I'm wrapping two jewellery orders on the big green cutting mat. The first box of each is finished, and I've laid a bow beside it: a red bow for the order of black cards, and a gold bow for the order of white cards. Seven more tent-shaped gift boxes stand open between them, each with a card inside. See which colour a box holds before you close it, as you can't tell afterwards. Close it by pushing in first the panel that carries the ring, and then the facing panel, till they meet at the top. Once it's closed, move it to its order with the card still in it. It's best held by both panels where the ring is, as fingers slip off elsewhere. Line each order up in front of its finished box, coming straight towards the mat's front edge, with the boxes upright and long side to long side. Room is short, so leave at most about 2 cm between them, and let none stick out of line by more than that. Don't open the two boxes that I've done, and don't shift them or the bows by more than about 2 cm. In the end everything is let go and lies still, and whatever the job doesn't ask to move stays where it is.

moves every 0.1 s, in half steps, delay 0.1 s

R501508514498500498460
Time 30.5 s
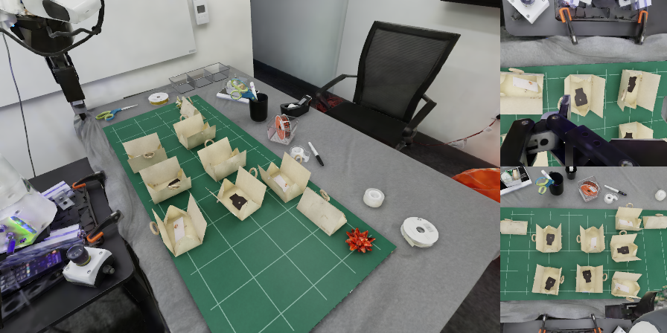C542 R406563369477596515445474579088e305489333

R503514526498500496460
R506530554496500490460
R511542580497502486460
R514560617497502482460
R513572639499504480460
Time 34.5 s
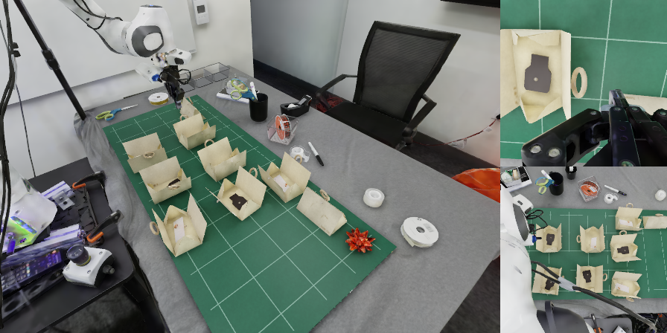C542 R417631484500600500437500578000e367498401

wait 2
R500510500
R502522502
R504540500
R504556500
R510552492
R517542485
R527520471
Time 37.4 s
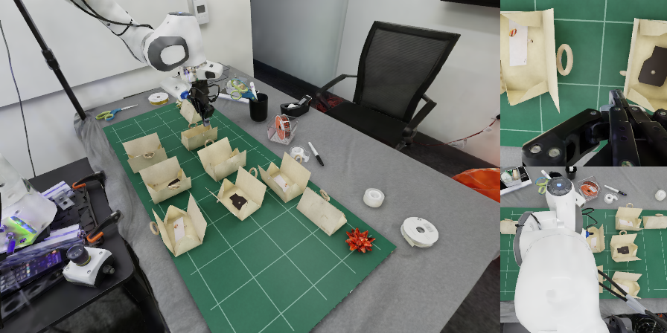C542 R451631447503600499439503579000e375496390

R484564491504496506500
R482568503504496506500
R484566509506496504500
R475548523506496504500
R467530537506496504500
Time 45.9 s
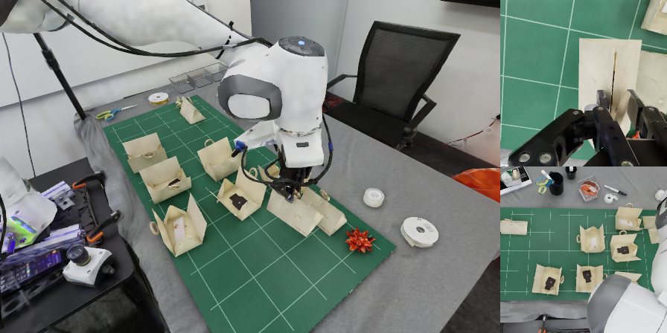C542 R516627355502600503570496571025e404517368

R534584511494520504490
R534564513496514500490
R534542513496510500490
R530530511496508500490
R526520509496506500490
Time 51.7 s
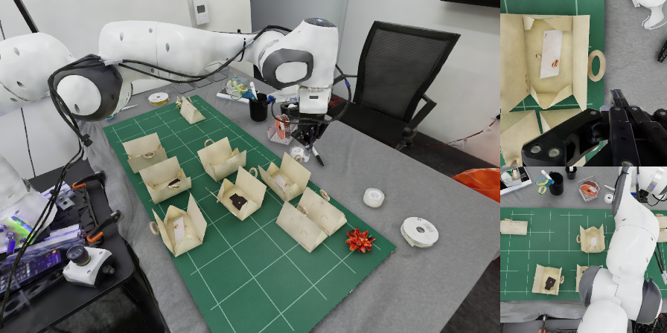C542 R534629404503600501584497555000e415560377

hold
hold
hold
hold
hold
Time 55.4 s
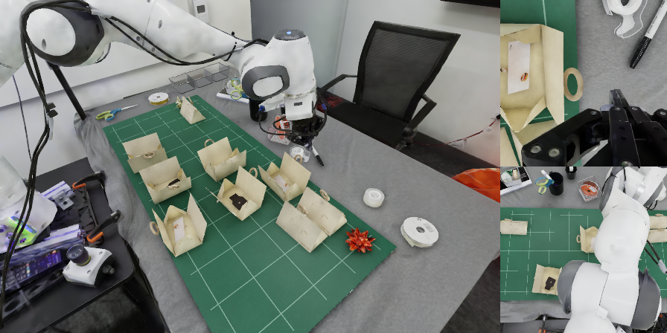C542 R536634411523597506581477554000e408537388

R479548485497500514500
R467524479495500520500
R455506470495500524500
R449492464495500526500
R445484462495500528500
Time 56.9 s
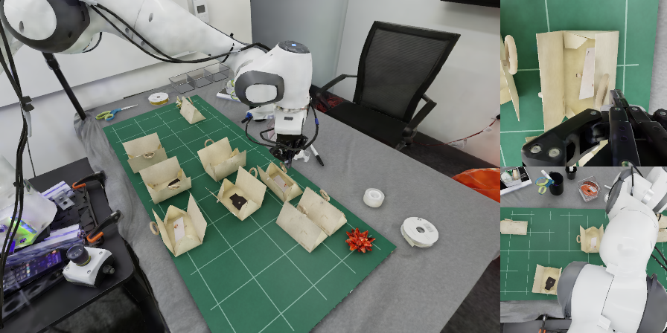C542 R518638399501600503584497554000e406529386

R463446483494498506540
R455462482496498506540
R451486480496498506540
R451502480496498506540
R459514482494498504540
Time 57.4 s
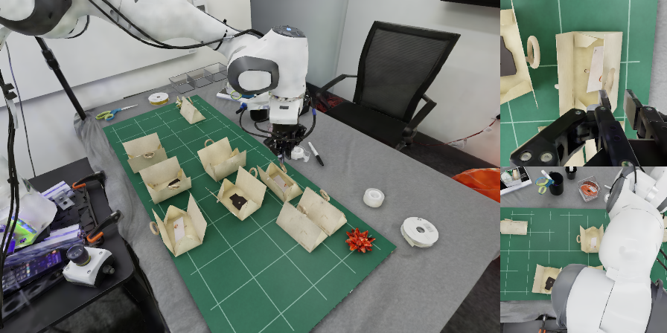C542 R515631397501600503584498554026e402522386

R468522487494498502540
R478518489494498500540
R486512493496498500538
R492504494496498500529
R496498496496498500520
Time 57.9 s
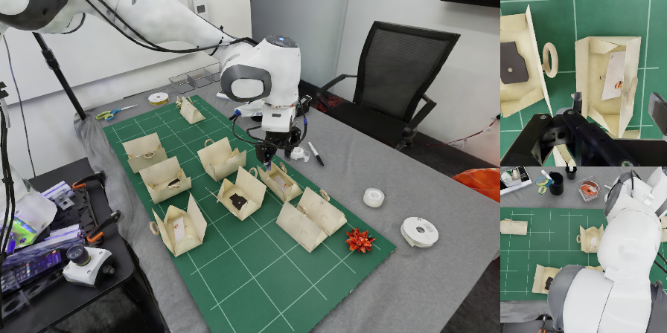C542 R510635396500600502584499554073e401521386

R498496496496498500511
R498496496
R498494496
R498494496
R498494496
R498496498
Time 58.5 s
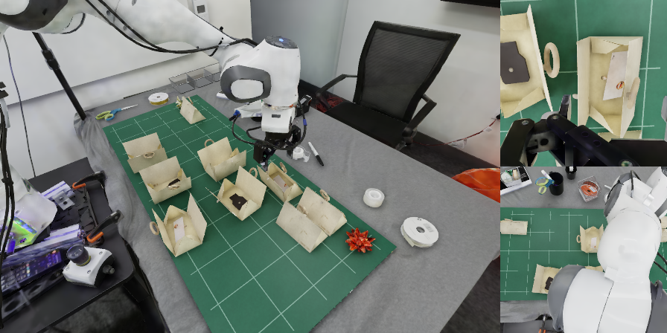C542 R510635396500600502584500554088e401521386

R498496500
hold
hold
hold
hold
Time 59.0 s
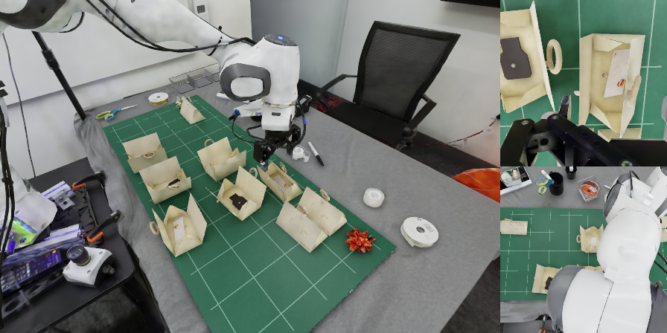C542 R510635395500600500583500555088e401520386

hold
hold
hold
hold
hold
hold
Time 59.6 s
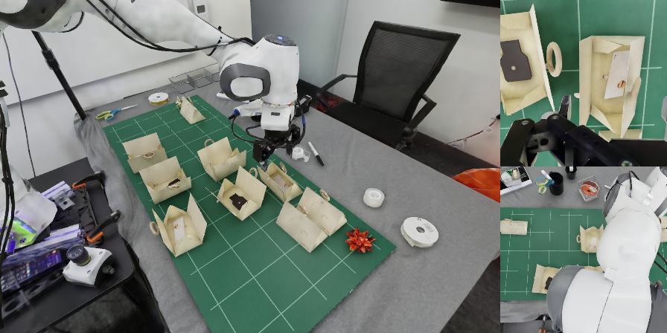C542 R510635396500600500584500554088e401520386

hold
R502510496
R502518496502498500500
R502530496
R502538496
R504542498
R506546498
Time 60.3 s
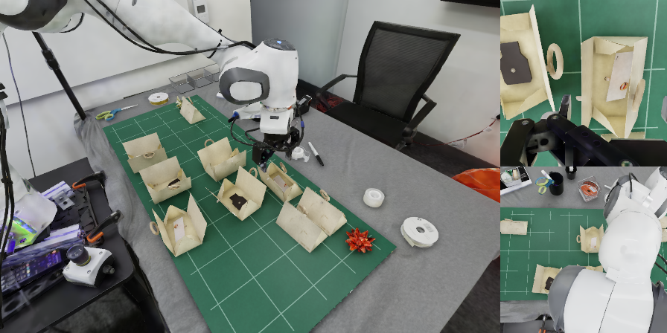C542 R509637395499600501584500554088e401520386

R508542500
R510538500
R510530500
R510526500
R512522502
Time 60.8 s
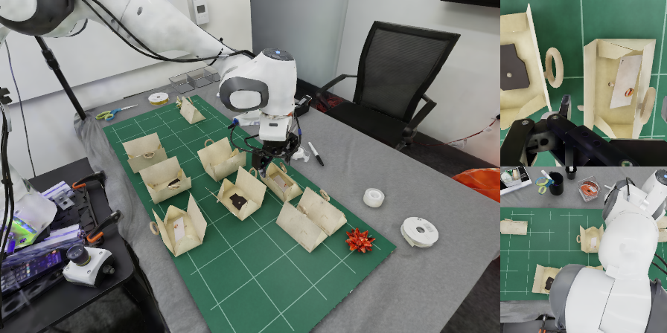C542 R508642395499600500584500554088e402522386

R512520502
R512518502
R512516500
R512516500
R512514500
R512514502
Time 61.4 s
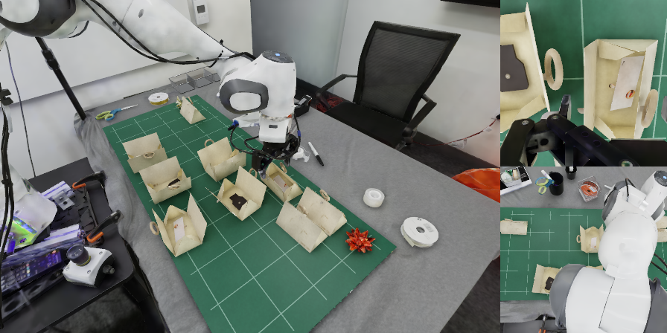C542 R508643395499600500584501554088e403523386

R512510502
R510506504
R506502502
R504498502
hold
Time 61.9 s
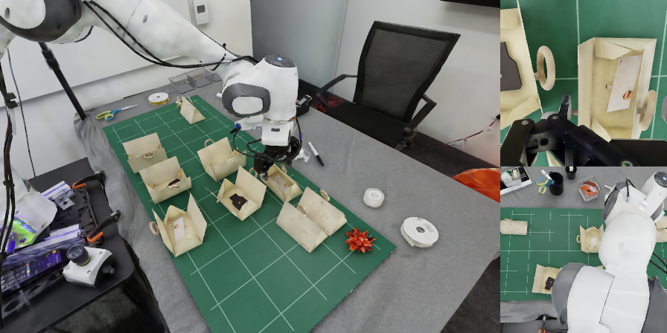C542 R510645395500600501584500555088e404525386

R498496500
R496498498
R494498498
R494498498
R494498498
R494498498
R494498498
R494498498
R494498498
R494498498
R494498498
R494498500
R496498500
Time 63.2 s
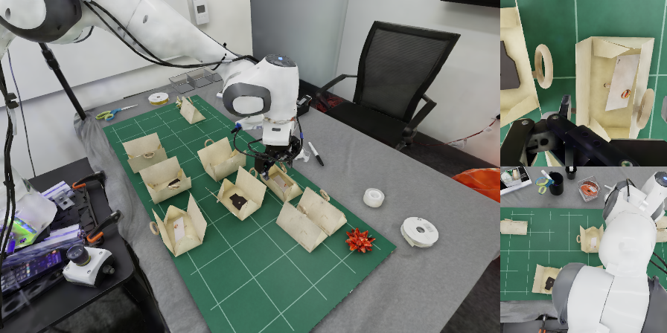C542 R510645395500600501583500555088e404525386

R496498500
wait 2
R498498502500500500460
R498498502500500500460
R498498502500500500460
R498498502500500500460
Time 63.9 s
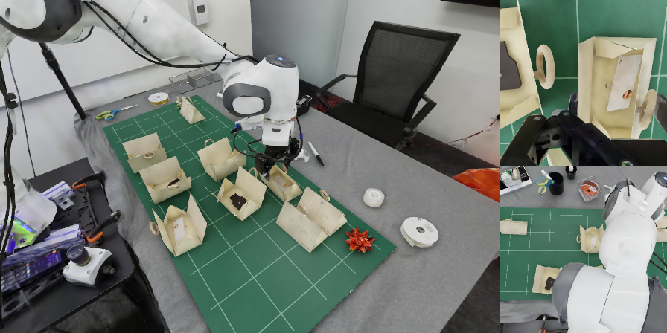C542 R510645395500600501583500555070e404525386

R498498500500500500460
R498500500500500500460
R500500500500500500460
R500502500500500500465
R500502500500500500473
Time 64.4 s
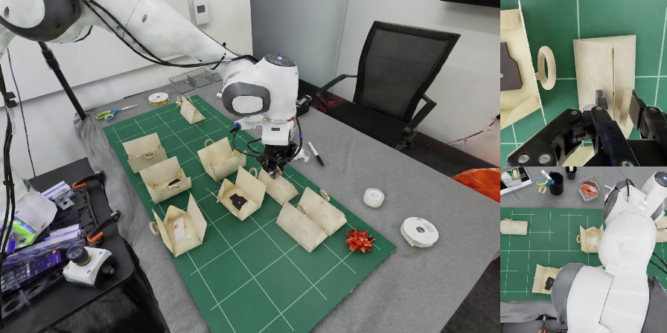C542 R510645395499600501583500555027e403525386

R500502500500500500473
R500492500498500500473
R500482500
R500456500
R500432500
R498400500
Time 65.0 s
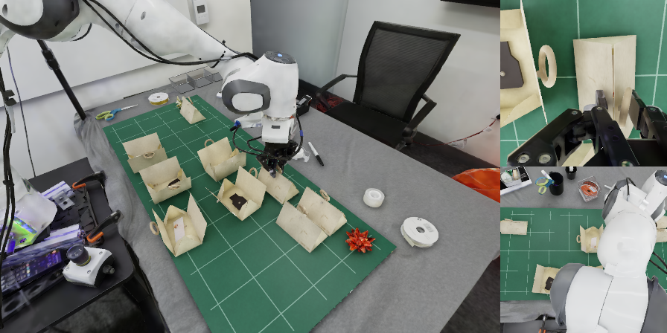C542 R510642396500600501583500555027e402523387

R494376502
R469362521
R446358540496502500490
R413386569
R390414590496506500490
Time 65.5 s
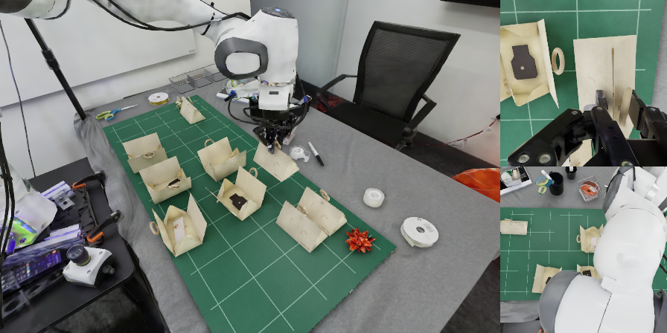C542 R507620400500600503583499556027e395512386

R374452601494506500490
R366476603494506500490
R370492601494506496490
R378500599494506494490
R384502600494506492490
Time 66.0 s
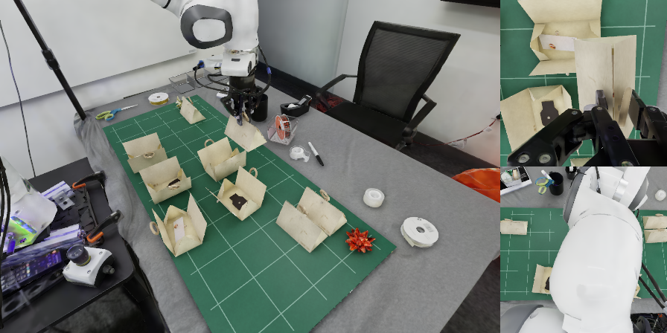C542 R483611422496600502583502556027e380499389

R386500602496506492490
R390498606496506490490
R392496608498506490490
R392498610498506490490
R394498612500506490490
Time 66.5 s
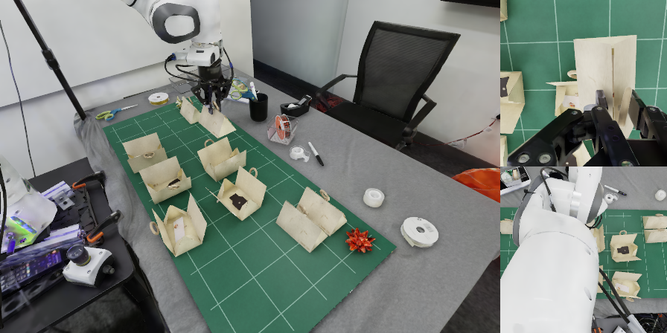C542 R458613444496600500584503555027e368493392

R396504614500506490490
R400510614500506490490
R402520614498506490490
R405528616498506490490
R409544617500506490490
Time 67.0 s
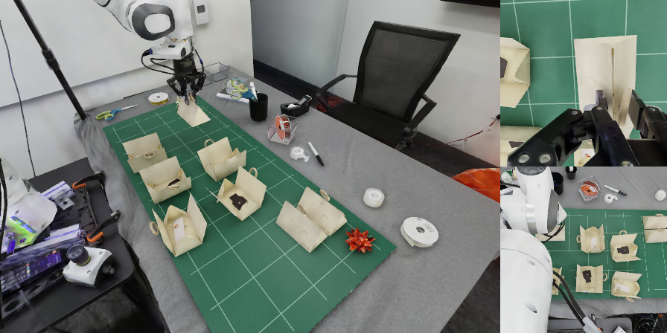C542 R434616465495600500584504554027e360492395

R415560617500506488490
R422578615500506488490
R423588617500506490490
R432588613500506490490
R442582612502506492490
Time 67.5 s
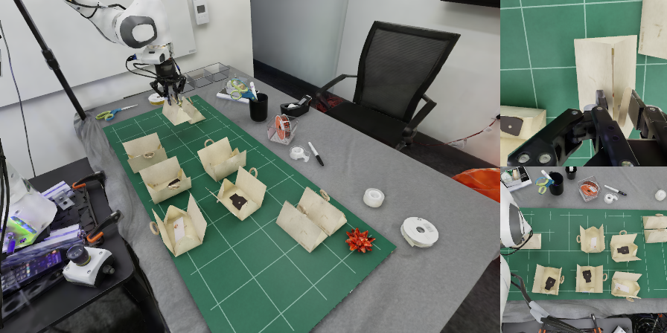C542 R412626483497600499584503553027e355495403

R458570604502506492490
R468562597504506494490
R491556582504506494490
R505552570506506494490
R518546557506506494490
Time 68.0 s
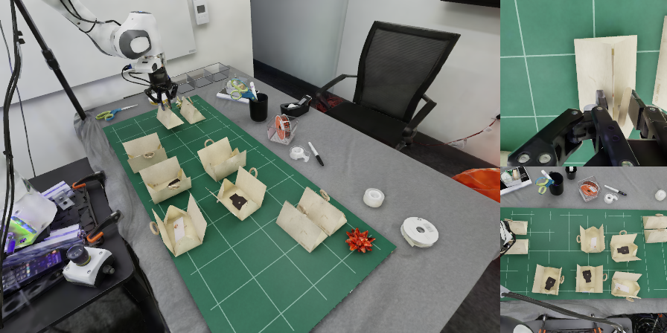C542 R401638495498600497584503554027e353502413

R524540551506506496490
R522530545506506496490
R520522543506506496490
R519516539506506496490
R517512537508506496490
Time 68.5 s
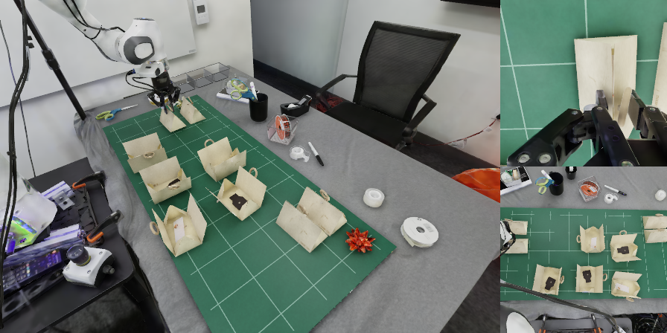C542 R401643497499600497584503553027e354507417

R517510535508506496490
R517508535506506498490
R515510533506506498490
R513510529506504498490
R507510520
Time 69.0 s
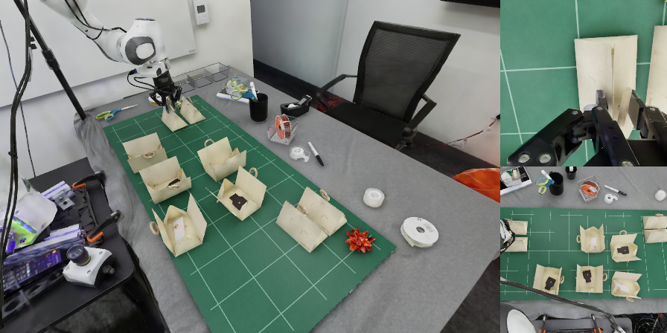C542 R403643499500600499585501552027e354508418

R504506512
R500502506
hold
hold
hold
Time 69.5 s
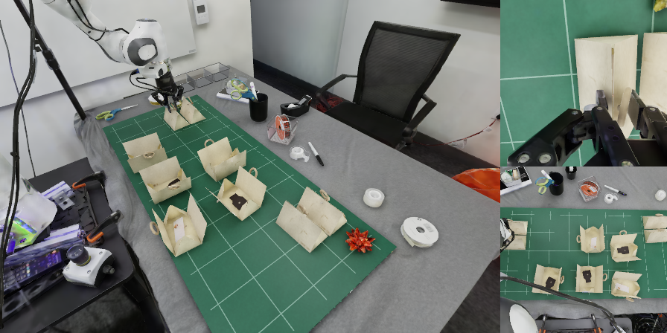C542 R404644502500600501586500551026e356509419

R498502496
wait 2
R498500496498500500520
R498500496498500500520
R498486496498500500520
R500470496498500500512
R502436496
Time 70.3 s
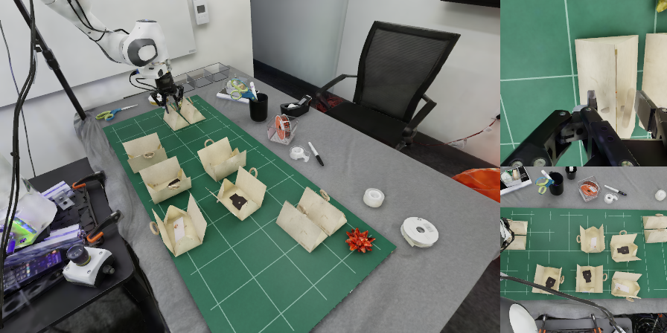C542 R403645502500600501586500551045e355509418

R500404494
R500384448498488500500
R500376404496478500500
R498402350494458500460
R493430314494442502460
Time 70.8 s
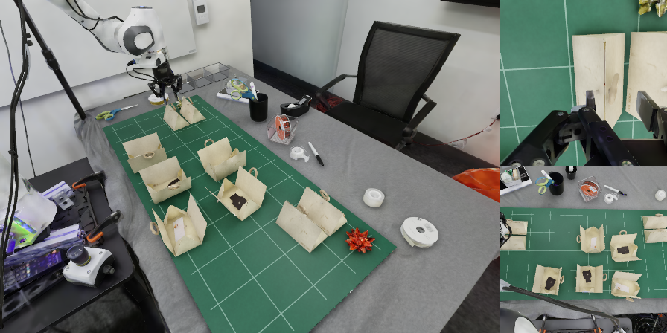C542 R405633500501600503583497555045e354503412

R490458293494424502460
R490476291498412502467
R488484295500404500477
R486486301500402500487
R481486305502400500500
